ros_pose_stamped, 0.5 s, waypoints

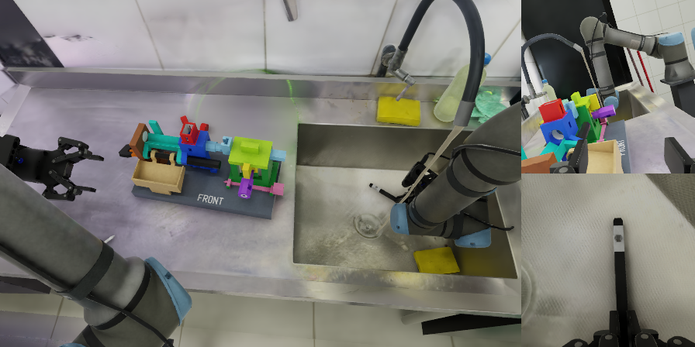R 542 -363 23, 24 29 -93, 83 -56 3, 10. L 383 425 403, -7 -100 -2, -96 7 -27, 67. Camera 73 10 1020, 47 8 -88, 9 -100 -4
right_pose: {position: {x: 0.5422, y: -0.3630, z: 0.0234}, orientation: {x: -0.866, y: -0.461, z: -0.176, w: 0.074}}
right_gripper: {position: 0.0103}
left_pose: {position: {x: 0.3826, y: 0.4251, z: 0.4026}, orientation: {x: 0.412, y: -0.583, z: 0.542, w: 0.444}}
left_gripper: {position: 0.0666}

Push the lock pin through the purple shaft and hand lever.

right_pose: {position: {x: 0.5301, y: -0.2360, z: 0.1714}, orientation: {x: -0.755, y: -0.639, z: -0.117, w: -0.088}}
right_gripper: {position: 0.0001}
left_pose: {position: {x: 0.3825, y: 0.4253, z: 0.4027}, orientation: {x: 0.412, y: -0.583, z: 0.542, w: 0.443}}
left_gripper: {position: 0.0665}
